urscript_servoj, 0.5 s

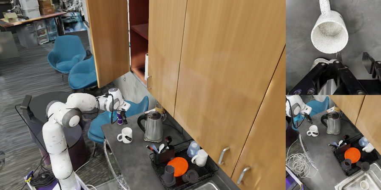R joints -20 2 27 -124 -12 136 46, 588 45 178, 18 -11 -98, 52 85 0, 43. Camera -252 -939 1341, 60 56 -57, 68 -73 0
servoj([-0.3502, 0.0383, 0.4667, -2.1574, -0.2109, 2.3752, 0.7962])
rq_move(131)

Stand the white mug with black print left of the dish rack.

servoj([-0.3445, 0.1331, 0.4561, -2.2205, -0.3185, 2.5141, 0.8850])
rq_move(130)
